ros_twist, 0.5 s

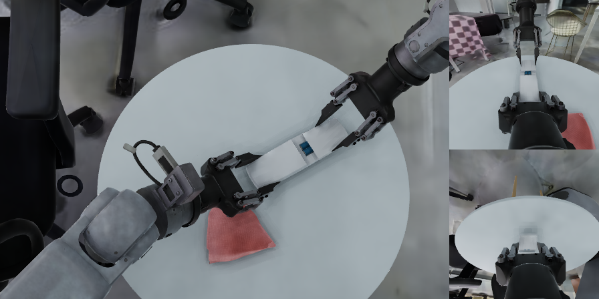R 424 -229 29, -22 58 -79, -94 -35 0, 48. L 388 -123 12, 28 -77 -57, -94 -34 0, 49. Camera 107 -2 1051, 30 -5 -95, -18 -98 0

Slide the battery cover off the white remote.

right_twist: {linear: {x: 0.004, y: -0.011, z: 0.033}, angular: {x: 0.00, y: 0.00, z: 0.00}}
right_gripper: {position: 0.041}
left_twist: {linear: {x: 0.001, y: 0.001, z: 0.000}, angular: {x: 0.00, y: 0.00, z: 0.00}}
left_gripper: {position: 0.006}
